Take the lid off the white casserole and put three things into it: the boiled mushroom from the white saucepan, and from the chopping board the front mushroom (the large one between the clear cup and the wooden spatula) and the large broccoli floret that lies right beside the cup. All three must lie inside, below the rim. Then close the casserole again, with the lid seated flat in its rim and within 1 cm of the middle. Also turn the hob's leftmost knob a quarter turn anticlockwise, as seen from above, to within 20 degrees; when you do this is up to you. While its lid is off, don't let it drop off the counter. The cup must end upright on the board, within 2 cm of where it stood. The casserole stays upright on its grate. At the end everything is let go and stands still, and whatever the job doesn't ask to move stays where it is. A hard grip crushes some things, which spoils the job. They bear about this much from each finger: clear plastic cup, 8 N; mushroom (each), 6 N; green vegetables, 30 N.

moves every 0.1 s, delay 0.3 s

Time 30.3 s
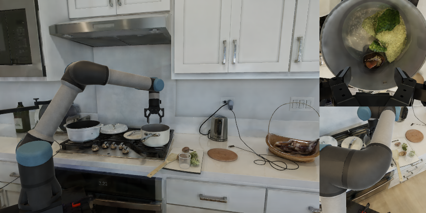C509 R490578540499597475600499495069

R500503497
R500502498
hold
hold
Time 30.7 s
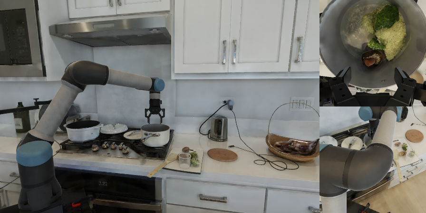C509 R491578539499597474600500495069

hold
hold
hold
R500515498496500500500
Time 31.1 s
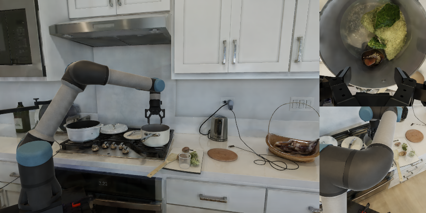C509 R491578538498597474600500495069

R499542490489500500500
R498557486486500500500
R497552487487500501500
R497539491491500501500
R498524495495500501500
R498515498
R499509499
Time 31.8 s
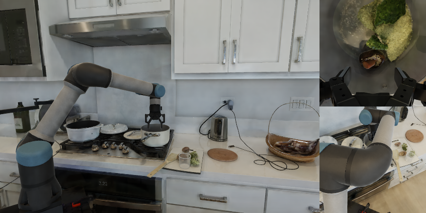C509 R491589535499594465600500495069

R499507500
R499505500
R499504500
R499502500
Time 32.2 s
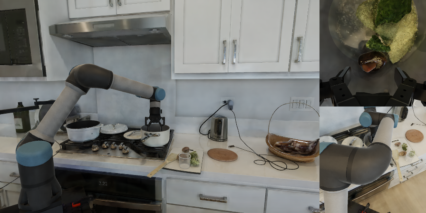C509 R491591535498593463600500495069

hold
hold
hold
hold
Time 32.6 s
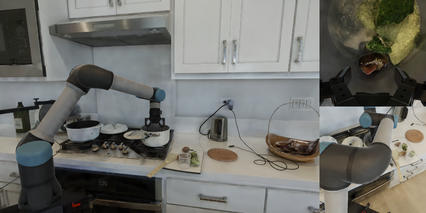C509 R490593535498593463600500495069

R500504498
R500510496
R500514495500501499500
R500517493
R500519492
R501519492
R501520491
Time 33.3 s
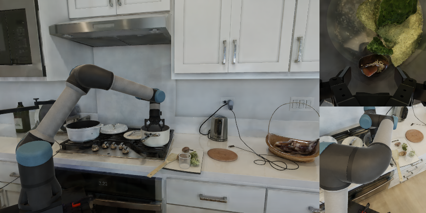C509 R490595534498593463600500495069

R501521490
R501521490
R501516492
R501511494
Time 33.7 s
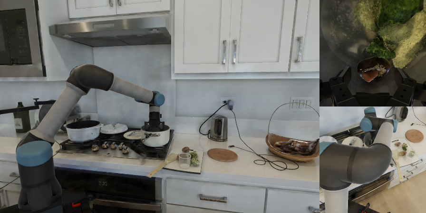C509 R490600533498593463600499495069

R501507496
R501504498
R501502498500500501490
R501500499500500501490
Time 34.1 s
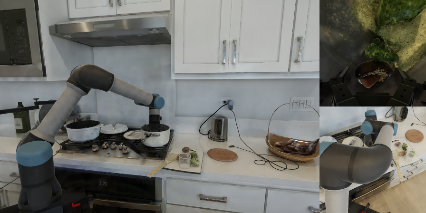C509 R490603531499593463600499494069

R501499500500500501490
hold
R500498501
R500498501
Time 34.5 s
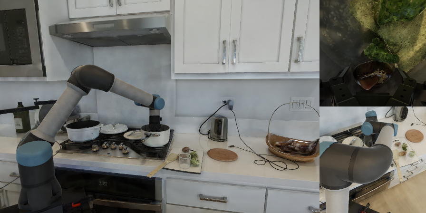C509 R490605530498593463600500494065

hold
hold
hold
hold
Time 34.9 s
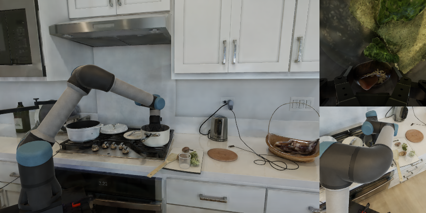C509 R490604530497593463600501494059

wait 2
R500496500
R500492500
R500474503
R500457506
R501442509
R501433512
R500434512
R500437512
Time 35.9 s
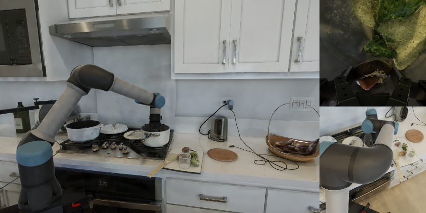C509 R490598531497593462600501494059

R499448510
R499457508
R499469506
R499478504
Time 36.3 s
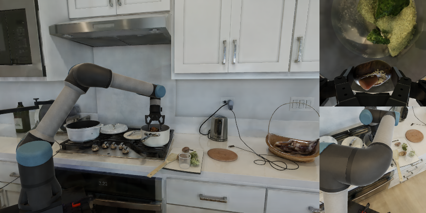C509 R491585533497593462600501494059

R499485503
R499490502
R499493501
R499495501
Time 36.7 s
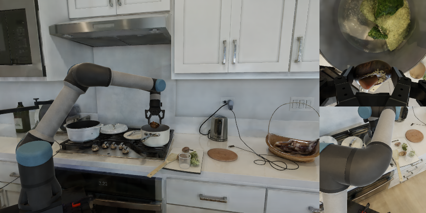C509 R491578535497593462600501494059

R499496501
R499496501
R500497501
hold
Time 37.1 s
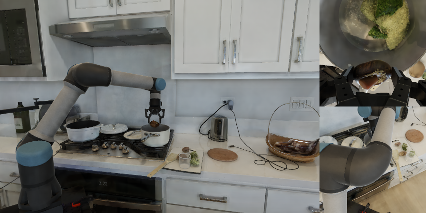C509 R490576535497593462600501494059

hold
hold
hold
hold
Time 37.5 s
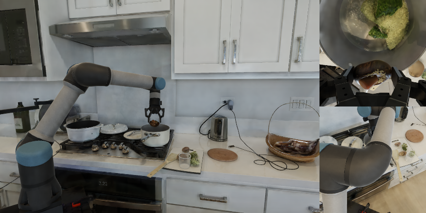C509 R490576536498593463600500494059

R492501506
R469502522501501499500
R434503546501502499500
R391503569502503499500
R402503560502503500500
R368503570502504500500
R397503550502503500500
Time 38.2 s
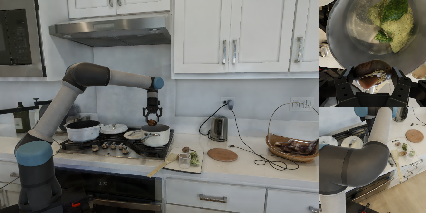C509 R481576543498593464600499493059

R360503557501504500500
R390503541
R351502544500504501500
R383502531
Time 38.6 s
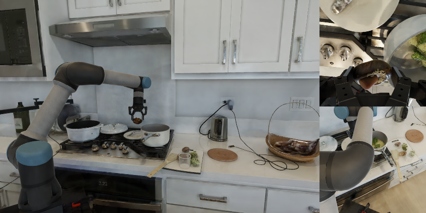C509 R453576558497594466600499490059

R348501529499504501500
R382501519
R352501513499504501500
R386501507499503501500
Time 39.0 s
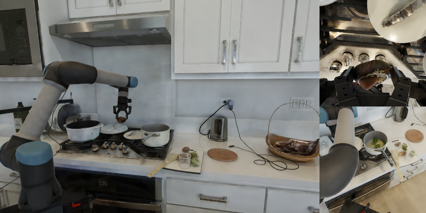C509 R425576567496594466599500488059

R364501500498503501500
R398501497498502500500
R385500490497503500500
R389500486497503500500
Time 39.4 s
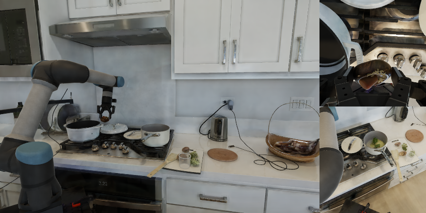C509 R394576571495594466599500485059

R404500485497503500500
R431500487498502500500
R457501490
R477501493
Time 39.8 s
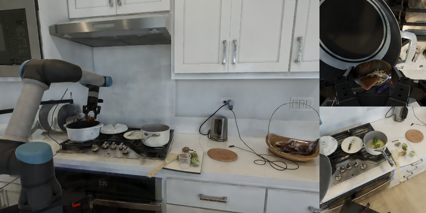C509 R367575570494593465599500483059

R489502496
R495502497
R498502498
R499502498
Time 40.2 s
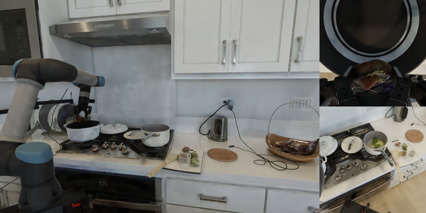C509 R354575567493593464598500481059

hold
hold
hold
hold
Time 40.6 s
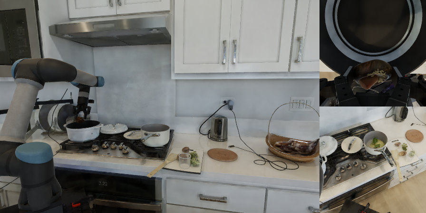C509 R353576567493593463598500481059

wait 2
R501509501
R500533499
R499563495
R498589489
R497601484
R497590483
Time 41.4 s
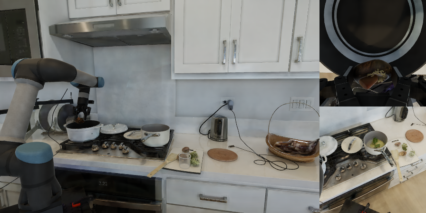C509 R353578567493593464598500481059

R497566485
R498542489
R499524493
R499514496
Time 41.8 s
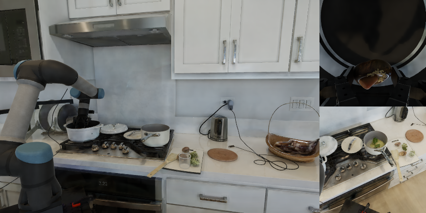C509 R352598564493593464598500481059

R499509498
R499506499
R499503500
hold
